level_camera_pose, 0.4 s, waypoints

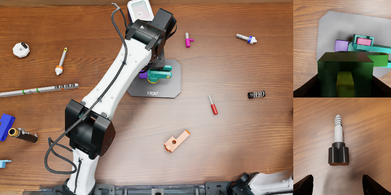R 583 834 262, 25 80 54, 91 0 -42, 57. L -2 735 358, -6 97 22, 100 4 9, 46. Camera 896, 0 95 31, 100 0 0
R646708316525580554591500458057 L500684340494597522600504509046

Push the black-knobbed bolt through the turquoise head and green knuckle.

R646708316525580554591500458058 L507682339500597524600500499000
